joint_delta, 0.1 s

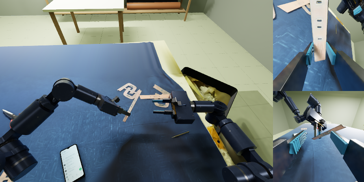R joints 130 -94 83 42 -87 82 -99, 505 -94 141, 1 100 0, 100 -1 1, 55. L joints -119 -88 134 -93 -55 73 -4, 504 47 82, 0 -76 -65, -72 -45 53, 28. Torso joints 514. Base. Head 0 49. Camera 151 0 652, 66 0 -75, 0 -100 1

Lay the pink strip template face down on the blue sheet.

R500488497496495489498501 L517513484495470473603489 B500500500
